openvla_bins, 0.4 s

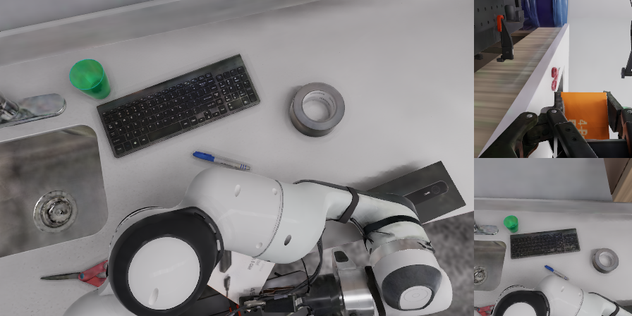R 20 268 631, -98 13 13, -16 -24 -96, 41. Camera 758, 0 -26 -97

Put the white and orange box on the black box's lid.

147 106 107 128 120 97 4
